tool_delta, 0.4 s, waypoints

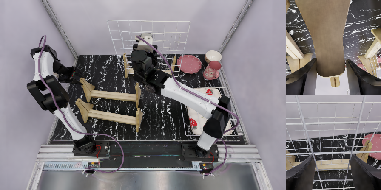R 17 481 521, 17 4 99, 98 -6 -16, 48. L -381 687 509, 31 95 9, 15 -14 98, 41. Camera 854, -1 86 51, 100 1 0

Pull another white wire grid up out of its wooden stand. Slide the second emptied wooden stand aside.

R477566522501486494457 L512510498489500506489
